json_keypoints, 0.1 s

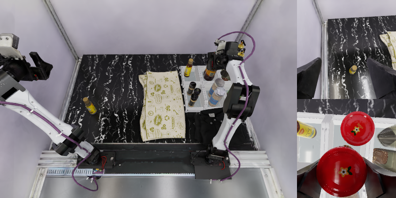R 518 -374 162, 71 8 -70, 11 -99 0, 66. L 249 439 475, 95 -9 -30, -9 -100 1, 86. Camera -189 13 951, 51 1 -86, 0 -100 -1
{"right": {"points": [432.4, -383.1, 246.0, 513.0, -330.9, 162.3, 522.1, -416.4, 161.8]}, "left": {"points": [134.9, 449.7, 510.7, 244.2, 386.0, 475.7, 253.9, 492.0, 474.8]}}

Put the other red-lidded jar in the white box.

{"right": {"points": [428.9, -380.1, 238.5, 512.3, -348.4, 155.2, 517.1, -393.1, 155.2]}, "left": {"points": [134.9, 449.8, 510.7, 244.2, 386.0, 475.7, 253.9, 491.9, 474.8]}}
